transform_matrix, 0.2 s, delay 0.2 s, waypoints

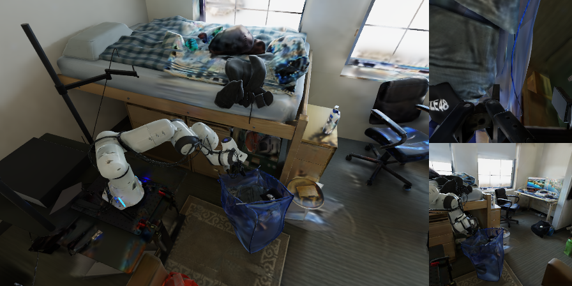R 538 -522 580, 12 -37 -92, 89 44 -7, 63. Camera -462 -648 1799, 69 24 -69, 33 -94 0
matrix: -0.432 0.895 0.116 0.538 0.816 0.442 -0.374 -0.522 -0.385 -0.067 -0.920 0.580; gripper: 0.063

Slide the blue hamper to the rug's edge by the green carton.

matrix: -0.426 0.898 0.106 0.535 0.829 0.435 -0.353 -0.530 -0.363 -0.063 -0.930 0.566; gripper: 0.064
